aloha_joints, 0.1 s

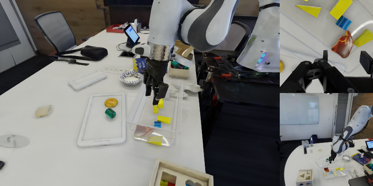R joints 40 34 -3 -125 12 166 -10, 463 344 153, 7 10 -99, -58 81 4, 59. Camera 415 783 510, 17 -78 -60, -98 -21 0
[0.700, 0.599, -0.052, -2.184, 0.204, 2.894, -0.175, 0.67]

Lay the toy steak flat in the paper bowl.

[0.868, 0.747, -0.125, -2.118, 0.240, 2.985, 0.035, 0.66]
